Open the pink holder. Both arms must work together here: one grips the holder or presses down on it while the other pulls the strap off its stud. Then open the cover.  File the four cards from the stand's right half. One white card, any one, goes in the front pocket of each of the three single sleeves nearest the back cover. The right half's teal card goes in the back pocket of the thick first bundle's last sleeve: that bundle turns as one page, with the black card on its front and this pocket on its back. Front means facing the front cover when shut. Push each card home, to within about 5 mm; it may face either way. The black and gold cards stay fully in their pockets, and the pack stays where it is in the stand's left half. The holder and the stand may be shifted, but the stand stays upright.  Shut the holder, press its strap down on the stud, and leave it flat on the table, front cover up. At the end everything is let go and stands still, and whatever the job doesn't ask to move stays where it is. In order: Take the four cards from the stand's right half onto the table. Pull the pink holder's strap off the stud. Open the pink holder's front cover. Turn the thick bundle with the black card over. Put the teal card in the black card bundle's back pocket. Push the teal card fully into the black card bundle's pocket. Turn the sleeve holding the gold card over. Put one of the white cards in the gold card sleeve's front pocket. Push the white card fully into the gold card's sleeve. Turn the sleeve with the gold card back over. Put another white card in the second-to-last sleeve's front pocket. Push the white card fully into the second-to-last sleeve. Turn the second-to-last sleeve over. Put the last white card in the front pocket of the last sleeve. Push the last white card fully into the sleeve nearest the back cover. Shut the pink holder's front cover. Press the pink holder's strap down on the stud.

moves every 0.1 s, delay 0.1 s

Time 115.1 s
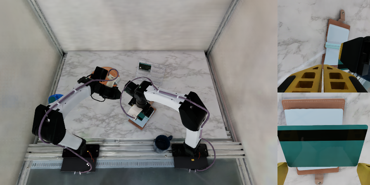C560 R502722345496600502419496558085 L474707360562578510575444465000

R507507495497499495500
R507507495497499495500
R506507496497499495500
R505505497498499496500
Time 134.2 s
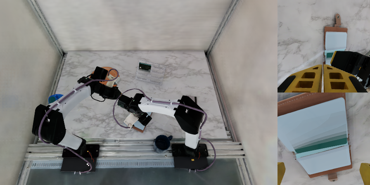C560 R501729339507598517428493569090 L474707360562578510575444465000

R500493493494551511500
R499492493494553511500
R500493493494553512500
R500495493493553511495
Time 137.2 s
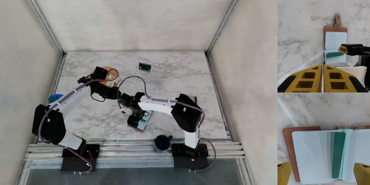C560 R497734335498600501545500589076 L474707360562578510575444465000

R499514496499498496500
R500513496499498495500
R500513496499498495500
R500513495498498495500
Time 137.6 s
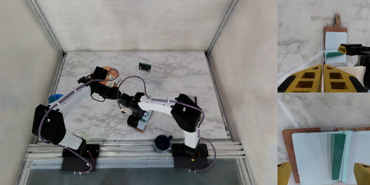C560 R497734335498600501545500589076 L474707360562578510575444465000

R500510497499499496500
R499504500
R498498502
R498497502
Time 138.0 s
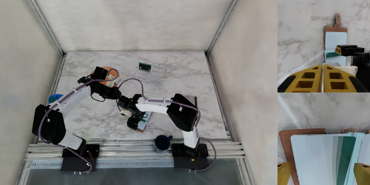C560 R497738334501600499544501590076 L474707360562578510575444465000

R499498501
hold
hold
hold
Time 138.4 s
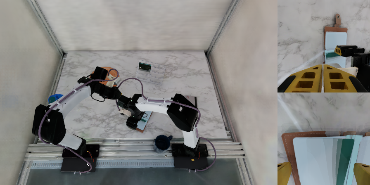C560 R496737334500600499544500590076 L474707360562578510575444465000

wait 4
R502502499
R502504499
R502506498
R502507497
R502507498
R502507498
R502507498
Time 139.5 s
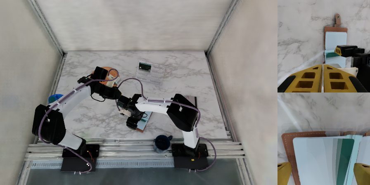C560 R496737334501600500544500590076 L474707360562578510575444465000

R502507499
R502507499
R503506498
R503505498
R502503499
hold
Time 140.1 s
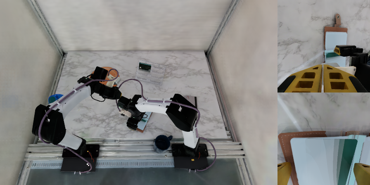C560 R496739334501600500544500590076 L474707360562578510575444465000

hold
hold
hold
hold
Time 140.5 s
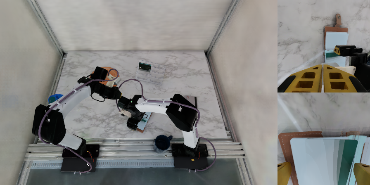C560 R496739334501600500544500590076 L474707360562578510575444465000

R500500500500500500495
R500500500500500500495
R500499500500500500495
R500499500500500500495
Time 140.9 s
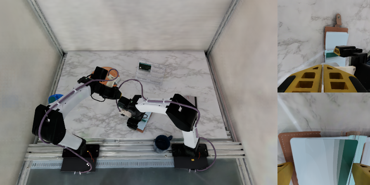C560 R496739334501600500544500590071 L474707360562578510575444465000

R500499500500500500495
hold
hold
hold
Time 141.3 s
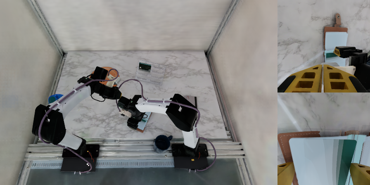C560 R496739334501600500544500590067 L474707360562578510575444465000

hold
R500500500499500500495
R500500500499500500495
R500499500499500500495
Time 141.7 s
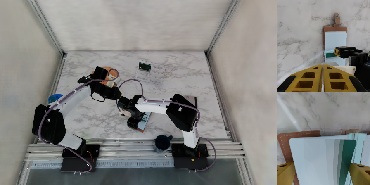C560 R496739334501600500544500590065 L474707360562578510575444465000

R500499500500500500495
R500500500500500500495
R500499500500500500495
R500499500500500500509
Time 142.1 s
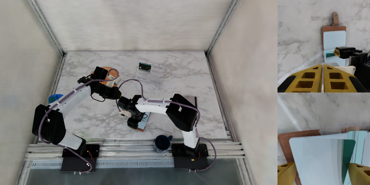C560 R496739334501600500544500590063 L474707360562578510575444465000

hold
hold
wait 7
R500500501
R500500501500500500514
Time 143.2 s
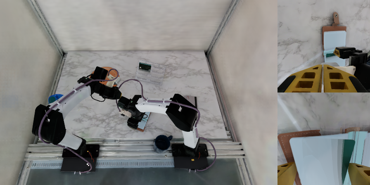C560 R496739334501600500544500590063 L474707360562578510575444465000

R500500502500500500511
R499496502500499500506
R498493502
R494493504500497500500
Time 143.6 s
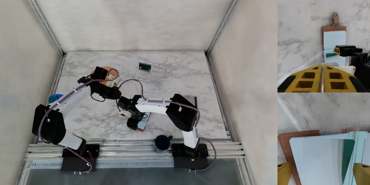C560 R496739334501600500544500590074 L474707360562578510575444465000

R490494505500496501500
R489497505500495500500
R493500503499496499500
R494501502499496499500
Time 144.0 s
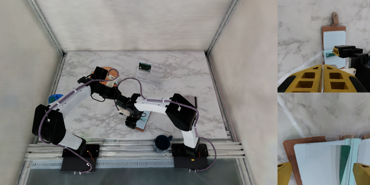C560 R494737335500600500542500591074 L474707360562578510575444465000

R497500501499497499500
R497499501
R498499501
hold
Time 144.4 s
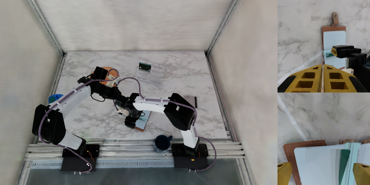C560 R493737336501600500541500591074 L474707360562578510575444465000

hold
hold
hold
hold
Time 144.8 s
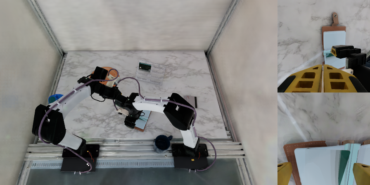C560 R493737336501600500540500591074 L474707360562578510575444465000

hold
hold
L488496492
L476493484
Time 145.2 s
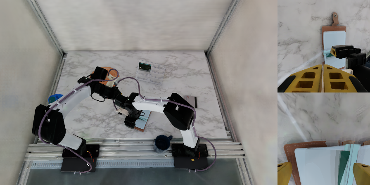C560 R493737336501600500540500592074 L474707360562578510575444465000

L467490477
L467489472
L475491473500503499500
R499500500 L481496474498504499500
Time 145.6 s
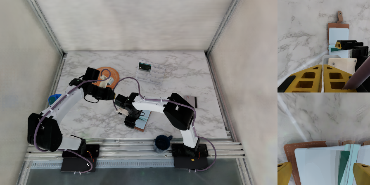C560 R493737336501600500540500592074 L465704358561578515577445467000

R498500501500499500500 L484499475497504499500
R498500501 L487498478497504499500
R498500501 L489498480498504499500
R499500500500498500500 L491498481498504499500
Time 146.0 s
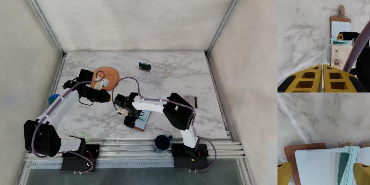C560 R492737336501600500539500592074 L460703354561578514577445467000

R499500500 L492498482498504499500
R499500500 L493499483498504499500
R497500502500498500500 L495499485498503499500
R495500502500497500500 L498499487499503499500
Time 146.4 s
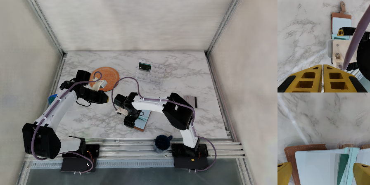C560 R491737337501600500538500592074 L457702352561578513577445466000

R496500502 L499500488499503498500
R498500500 L500500489499503498500
L500500490498502498500
L500500490
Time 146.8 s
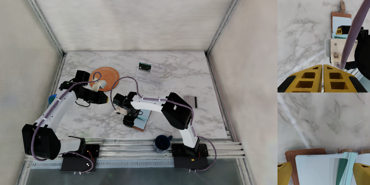C560 R490737337501600500536500593074 L457702351561578513576445465000

L500500492
L500500494
L500500497
hold
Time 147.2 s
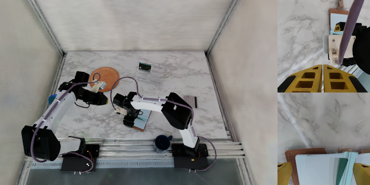C560 R490737337501600500536500593074 L457702349563577511575444465000

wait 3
R501502499
R501504498
R502506498
R503507497
R503507497
R503507497
R503507498
R502507498
R501505499
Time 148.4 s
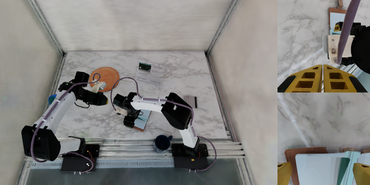C560 R491738336502600499536500593074 L457702349563577511575444465000

R498502501
R498501501
R498500501
R498499501
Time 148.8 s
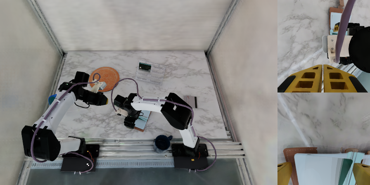C560 R492739336502600499536500593074 L457702349563577511575444465000

R499499501
hold
R500499501500501500495
R500499500500501500495
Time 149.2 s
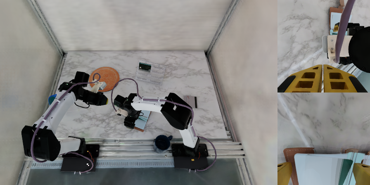C560 R491740336502600499536500593074 L457702349563577511575444465000

R500499500500501500495
R500499500500501500495
R500499500500501500495
hold
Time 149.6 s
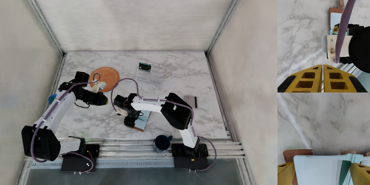C560 R491740336501600500536500593067 L457702349563577511575444465000

hold
hold
R500499500500501500495
R500499500500501500495
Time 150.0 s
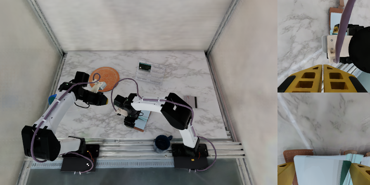C560 R491740336501600500536500593066 L457702349563577511575444465000

R500499500500500500495
R500499500500500500508
hold
hold
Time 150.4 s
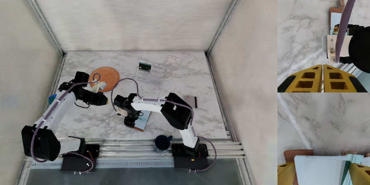C560 R491740336501600500536500593065 L457702349563577511575444465000

hold
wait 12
R500499500500500500514
R500499500500500500505
hold
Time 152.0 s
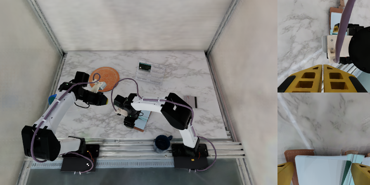C560 R491740336501600499536500593072 L457702349563577511575444465000

hold
hold
hold
hold
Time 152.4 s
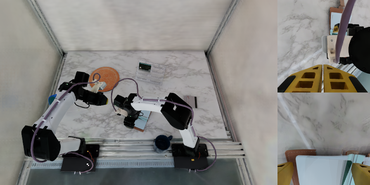C560 R491740336501600499536500593071 L457702349563577511575444465000

R501499501502501499500
R501498501504502498500
R501498501504502498500
R501498501503501499500
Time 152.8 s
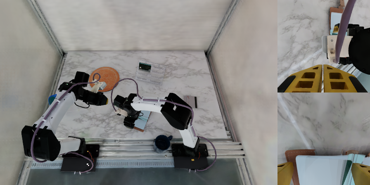C560 R491740336502600500537499593071 L457702349563577511575444465000

R501498501
R501498501
R501498501
R501499501
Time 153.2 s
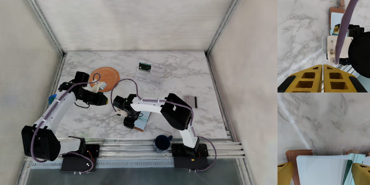C560 R491740336502600501537498593071 L457702349563577511575444465000

R501498501
R501499501
hold
hold
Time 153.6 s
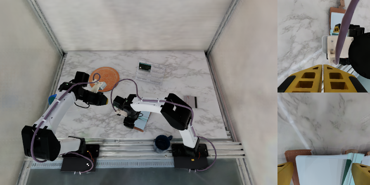C560 R491739336502600502537497593071 L457702349563577511575444465000

hold
hold
hold
hold
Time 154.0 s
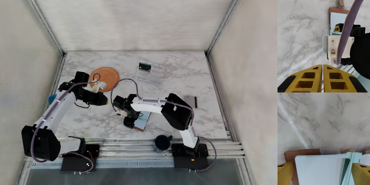C560 R491739336502600503537497593071 L457702349563577511575444465000

hold
R501501499
R501500499
R500500499500500500495
R500500500500500500495
R500500500500500500495
hold
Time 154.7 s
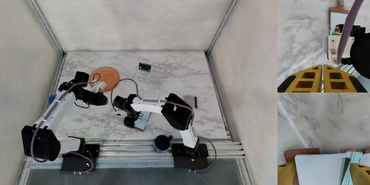C560 R491739336502600503537497593066 L457702349563577511575444465000

hold
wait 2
R500500500500500500495
R500500500500500500495
R500500500500501500495
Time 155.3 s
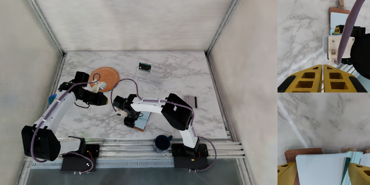C560 R491739336502600503537497593061 L457702349563577511575444465000

R500500500500501500495
R500500500500500500495
hold
hold
